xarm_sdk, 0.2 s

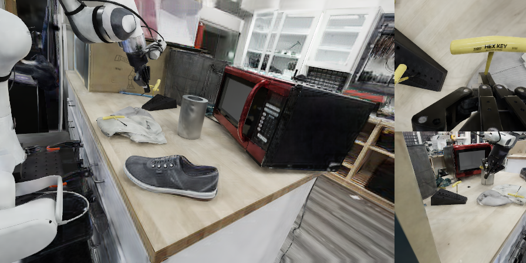R 478 112 131, 41 8 -91, -61 -72 -34, 2. Camera 127 -662 311, 61 70 -37, 78 -59 19
arm.set_servo_cartesian([477.9, 111.8, 131.0, -159.4, -14.2, -45.4])
arm.set_gripper_position(21)

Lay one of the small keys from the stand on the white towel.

arm.set_servo_cartesian([452.3, 89.8, 130.4, -160.6, -2.0, -51.7])
arm.set_gripper_position(0)
